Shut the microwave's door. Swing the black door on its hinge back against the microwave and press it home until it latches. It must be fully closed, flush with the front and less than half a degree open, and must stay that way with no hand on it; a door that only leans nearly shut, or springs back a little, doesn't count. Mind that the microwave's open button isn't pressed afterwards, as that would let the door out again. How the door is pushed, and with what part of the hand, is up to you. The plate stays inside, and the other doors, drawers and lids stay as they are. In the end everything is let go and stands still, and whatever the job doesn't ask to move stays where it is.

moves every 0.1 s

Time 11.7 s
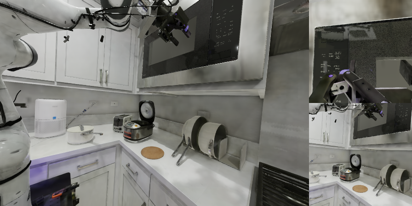C503 R530440365581543540455500590073e378476326

R490508493499501503517
R491508493499502503509
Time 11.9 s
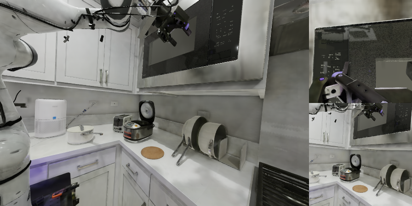C503 R530440365581544539456501590086e378476325

R491506493
R492503494
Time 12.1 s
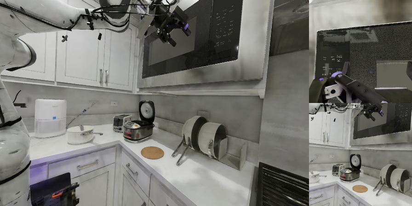C503 R530441365581545538457501590087e377476325

R494502496
R497501498
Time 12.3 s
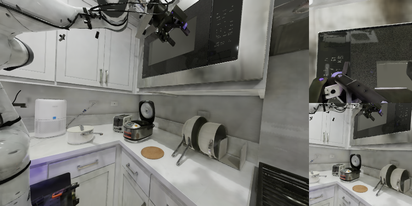C503 R528441364580546538457500590087e376476324

hold
hold
